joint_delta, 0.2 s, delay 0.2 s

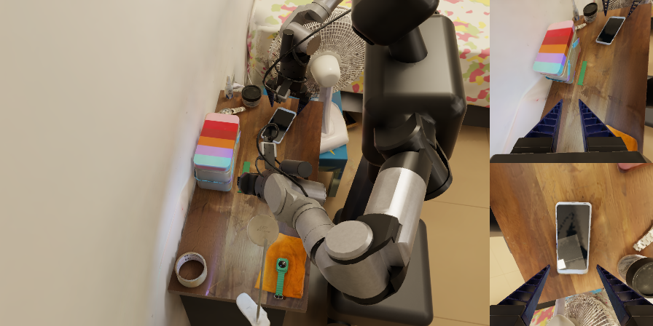R joints -41 -82 64 -120 -70 52 -112, 272 -269 40, 7 23 -97, 96 -28 0, 94. L joints -59 94 -77 -139 46 24 83, 332 138 177, 41 -56 -72, -91 -27 -31, 33. Camera 237 785 1194, 10 -57 -82, -99 -16 0

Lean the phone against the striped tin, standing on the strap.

R506508504506512495508501 L500500500500500500500501
